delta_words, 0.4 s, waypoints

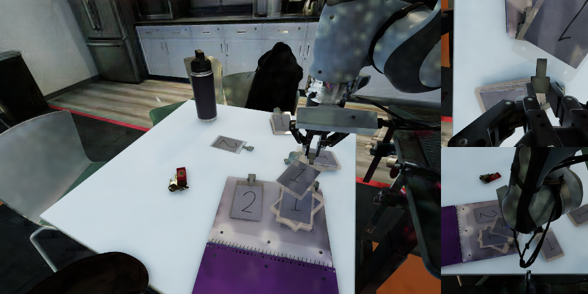R 213 368 438, 4 99 10, -96 1 29, 20. Camera 467, -5 61 79, 100 7 0

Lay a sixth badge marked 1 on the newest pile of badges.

R left 7 up 7 away 187 tipaway 2 ccw 26 tipright 3 close 20
